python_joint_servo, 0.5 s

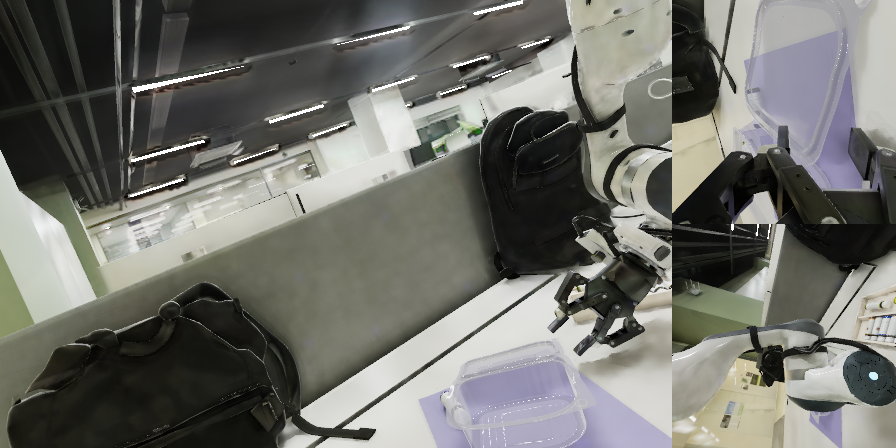R joints -8 39 -11 -129 104 114 112, 540 4 48, 54 70 -47, -38 -29 -88, 45. Camera 51 592 415, 88 -47 -6, -46 -81 -37
arm.servo_j([-0.136, 0.681, -0.192, -2.253, 1.821, 1.995, 1.962])
arm.gripper.move(0.045)

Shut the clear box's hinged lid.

arm.servo_j([-0.160, 0.691, -0.167, -2.237, 1.819, 2.017, 1.963])
